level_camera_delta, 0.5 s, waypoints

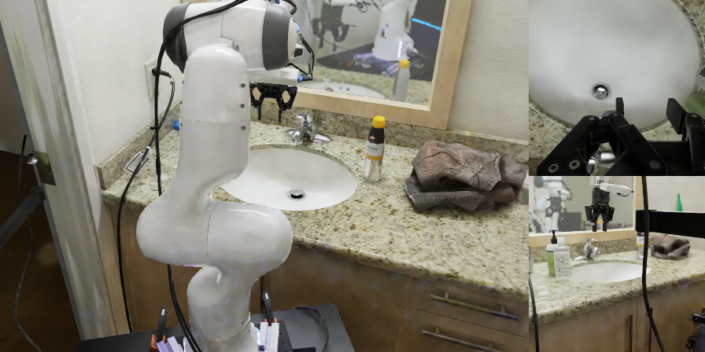R 14 665 1338, -3 100 3, -99 -4 15, 52. Camera 845, 0 54 84, 100 0 0

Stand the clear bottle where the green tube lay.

R328474542496497496499
